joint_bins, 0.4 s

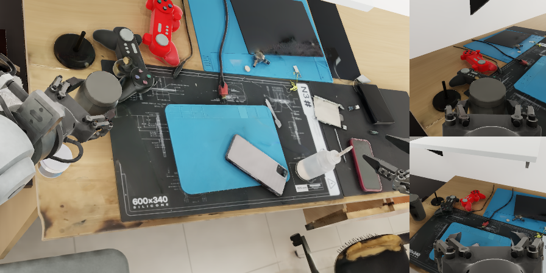R joints 42 -54 -66 124 55 -33 -51, 299 -442 286, 75 32 -58, 40 -92 1, 89. L joints 41 -46 19 -113 -42 31 -3, 464 -12 100, 58 -65 -49, -74 -67 1, 67. Camera 143 207 716, 32 -53 -78, -19 -85 50

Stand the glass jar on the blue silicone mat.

128 128 128 128 128 128 128 255 117 135 135 106 107 140 105 76
